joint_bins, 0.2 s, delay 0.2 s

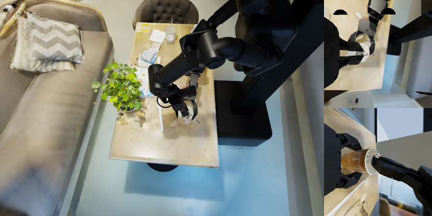R joints -40 -4 86 -79 -37 10 3, 306 344 54, 14 91 -38, 99 -15 0, 81. L joints 52 163 -4 -81 -8 -67 -4, 304 340 137, -40 -6 -92, -14 99 0, 15. Camera 403 828 1114, 4 -46 -89, -100 -7 -1

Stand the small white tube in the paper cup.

128 128 128 128 128 128 128 184 128 123 132 126 131 131 116 0
